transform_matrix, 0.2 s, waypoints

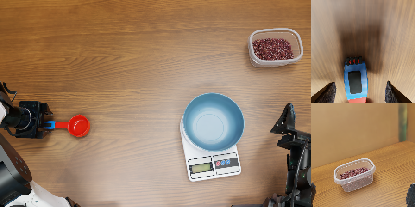R 235 -322 203, 96 -29 -3, -29 -94 -18, 89. L 289 366 27, 14 -28 -95, 98 -10 18, 49. Camera 33 42 912, 33 0 -95, -4 -100 -1
right matrix: -0.029 -0.294 0.955 0.235 -0.181 -0.939 -0.294 -0.322 0.983 -0.182 -0.026 0.203; gripper: 0.089
left matrix: 0.140 0.980 0.144 0.289 0.955 -0.095 -0.279 0.366 -0.260 0.177 -0.949 0.027; gripper: 0.049

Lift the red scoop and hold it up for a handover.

left matrix: 0.143 0.983 0.117 0.281 0.952 -0.104 -0.288 0.357 -0.271 0.153 -0.951 0.019; gripper: 0.048
